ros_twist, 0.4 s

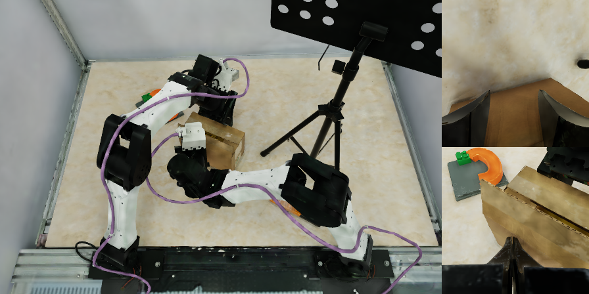R 313 132 117, 96 16 -24, 16 -99 -4, 0. L 418 38 90, 28 -49 -83, -56 -78 27, 52. Camera -158 16 950, 48 3 -87, 0 -100 -3

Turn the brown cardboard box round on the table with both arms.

right_twist: {linear: {x: 0.004, y: 0.029, z: 0.000}, angular: {x: 0.00, y: 0.00, z: -0.22}}
right_gripper: {position: 0.000}
left_twist: {linear: {x: -0.045, y: -0.001, z: 0.001}, angular: {x: 0.01, y: 0.03, z: -0.50}}
left_gripper: {position: 0.052}
